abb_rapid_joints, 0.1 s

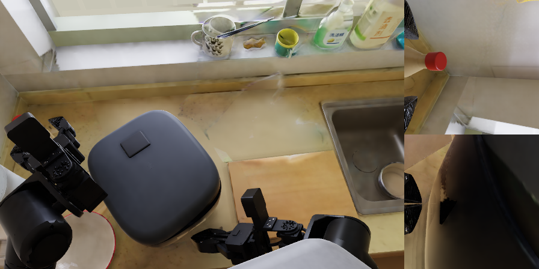R joints 9 -27 20 -134 -53 66 4, 266 42 62, 22 79 -58, 63 -57 -53, 0. L joints -7 26 -1 -133 64 43 86, 496 382 256, 70 62 -37, 66 -75 1, 69. Camera 149 34 821, 48 -4 -88, -8 -100 0
T_ROB_R: MoveAbsJ [8.9,-26.9,19.8,-134.1,-52.8,65.5,3.8], vmax, fine, tool0;
T_ROB_R: g_MoveTo 0.0;
T_ROB_L: MoveAbsJ [-6.7,26.4,-1.2,-133.2,63.5,43.1,85.5], vmax, fine, tool0;
T_ROB_L: g_MoveTo 68.8;

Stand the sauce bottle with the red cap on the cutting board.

T_ROB_L: MoveAbsJ [-7.1,24.8,0.1,-132.5,62.9,44.9,85.4], vmax, fine, tool0;
T_ROB_L: g_MoveTo 66.2;
